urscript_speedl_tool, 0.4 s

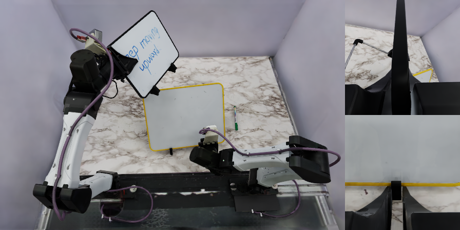R 149 907 351, -9 57 81, 99 -4 14, 13. L -141 533 520, 43 12 90, 74 -62 -27, 13. Camera 956, 0 87 50, 100 0 0

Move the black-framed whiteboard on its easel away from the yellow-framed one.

speedl(in_tool([0.092, -0.103, 0.141, -0.05, 0.00, 0.03]), a=5) # right
rq_move(255) # right
speedl(in_tool([0.014, 0.015, -0.006, -0.03, 0.03, 0.00]), a=5) # left
rq_move(255) # left
